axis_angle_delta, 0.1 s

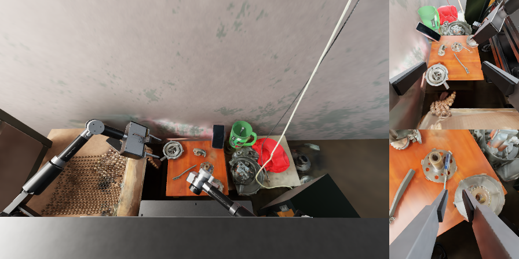R 392 -61 73, 36 -22 -91, -51 -86 1, 21. L 496 188 266, 1 -71 -70, -100 -1 0, 82. Base. Camera 146 0 1011, 52 1 -85, 0 -100 -1

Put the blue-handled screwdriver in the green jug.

right position: 0.1 0.8 -0.1; rotation: -0.03 0.04 -1.00 1.6; gripper: 2.2
left position: 0.0 0.0 0.0; rotation: 0.70 -0.55 -0.46 0.1
base: 0.0 0.0 0.0
